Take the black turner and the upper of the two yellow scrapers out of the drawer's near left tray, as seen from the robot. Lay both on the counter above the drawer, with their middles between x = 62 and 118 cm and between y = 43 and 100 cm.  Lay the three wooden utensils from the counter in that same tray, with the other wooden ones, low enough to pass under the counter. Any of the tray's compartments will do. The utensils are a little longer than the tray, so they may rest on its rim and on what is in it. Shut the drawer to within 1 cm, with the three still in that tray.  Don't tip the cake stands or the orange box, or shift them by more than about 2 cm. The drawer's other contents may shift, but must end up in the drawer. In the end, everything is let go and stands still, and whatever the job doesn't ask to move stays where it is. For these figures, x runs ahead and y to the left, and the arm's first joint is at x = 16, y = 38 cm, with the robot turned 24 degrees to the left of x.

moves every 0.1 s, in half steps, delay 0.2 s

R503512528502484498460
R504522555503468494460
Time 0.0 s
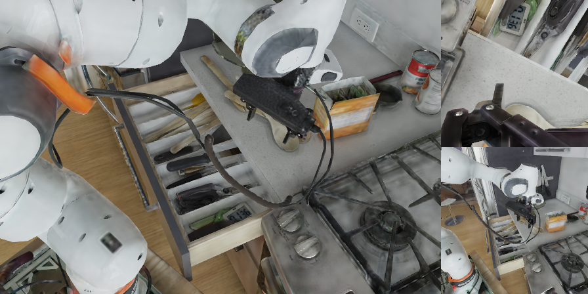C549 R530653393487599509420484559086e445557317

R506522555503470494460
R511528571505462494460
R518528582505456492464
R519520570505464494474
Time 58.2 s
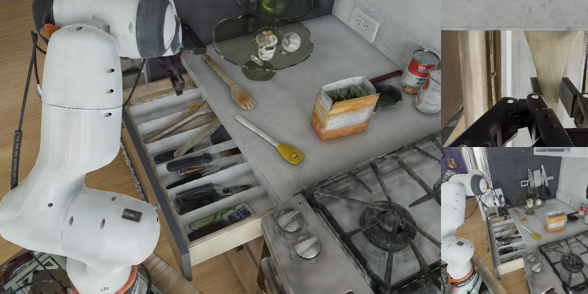C549 R470711495512599508543502410023e458585389

R501530488508502485490
R503524486507502487490
R503520486505502488490
R501518486505500490490
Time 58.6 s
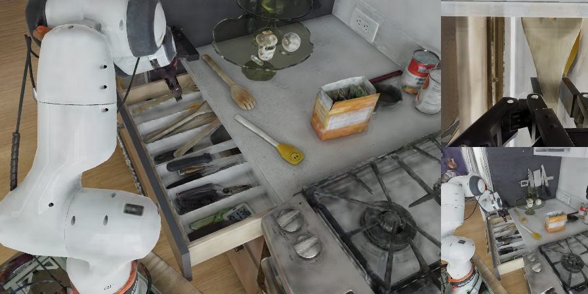C549 R469717495521597512544502410023e453587391

R501516488505500492490
R501518488505502492490
R501516486505502494490
R501512486
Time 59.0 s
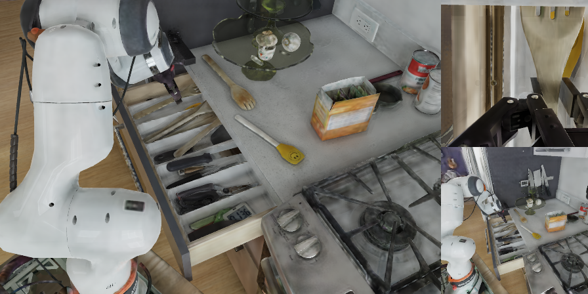C549 R469720495526595515544502410023e450588392

R501506486
R503500486
R505498486
R503496486
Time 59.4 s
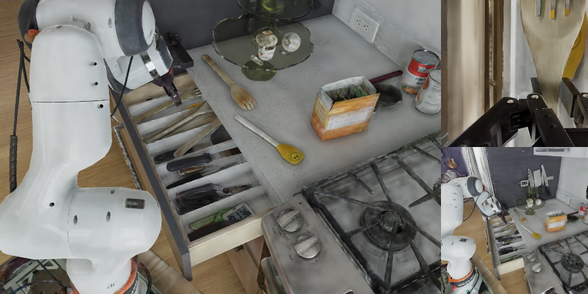C549 R468722495528595516544502410022e449589393

R501496486
R499494488
R499492492
R499490494
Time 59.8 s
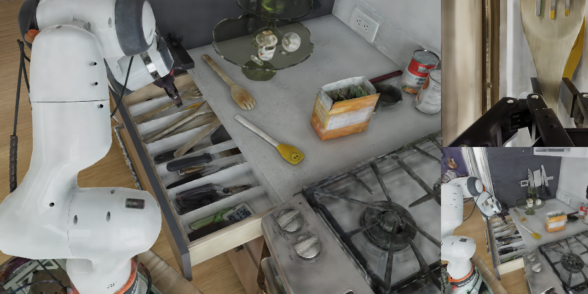C549 R469723494528595516543503410022e449589393

R500490496
R500494498
hold
hold
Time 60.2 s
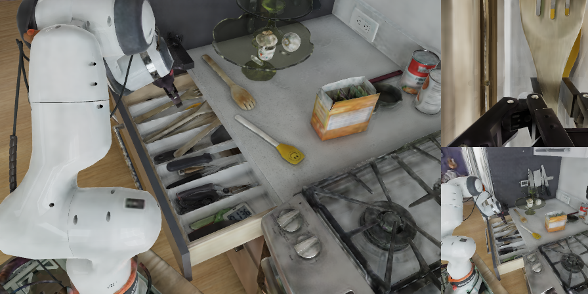C549 R469722494528595517543503410022e449589392

hold
hold
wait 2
R500502502498500500514
R500502502498500500512
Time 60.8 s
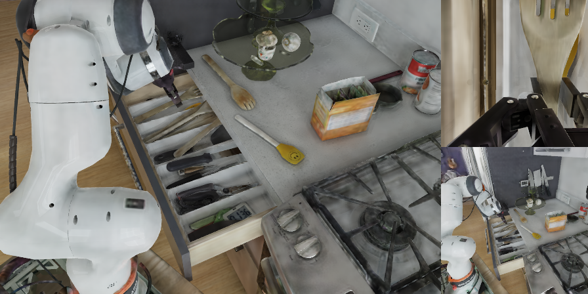C549 R469721493528595517543503410022e449588392

R500502502498500500512
hold
hold
hold
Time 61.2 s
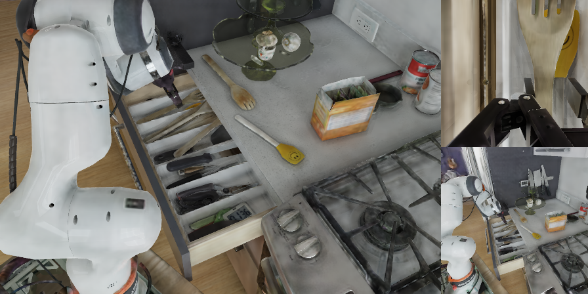C549 R469721493528595517543503410035e449588392

hold
hold
R502500504
R502502504
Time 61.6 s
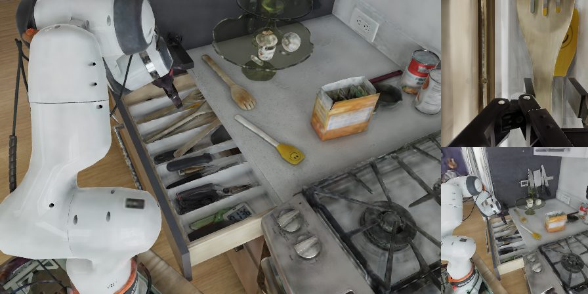C549 R469722493528595516543502410035e449588392

R502502502
R502480500
R502454498
R505450490500498500500
R506450479498496502500
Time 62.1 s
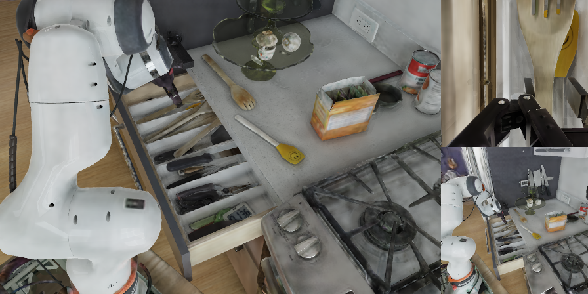C549 R469721494528595516543502410035e449588392

R514462447493492505500
R521474416489488507500
R519484414489490509500
R520486400489488511500
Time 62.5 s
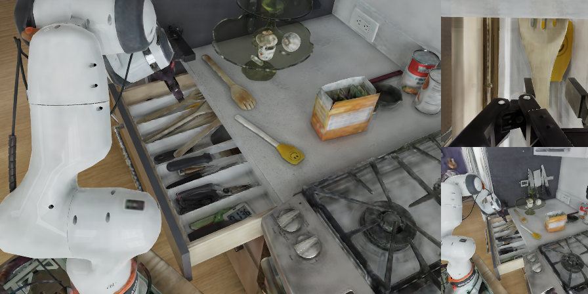C549 R471716493528595515545501410035e451585390

R519486395489488511500
R520488385489486513500
R512488409493488509500
R512486409495488512500
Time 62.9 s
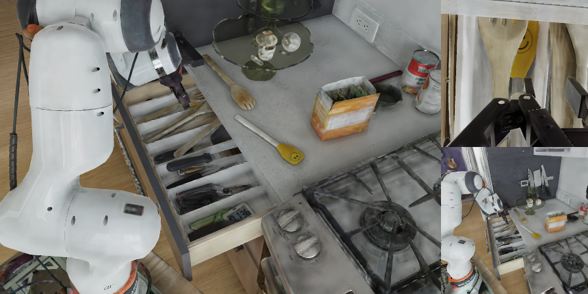C549 R476715482525596510549497413035e455580385

R512486407495488512500
R515488397493486513500
R511488417497488510500
R513488415497488510500
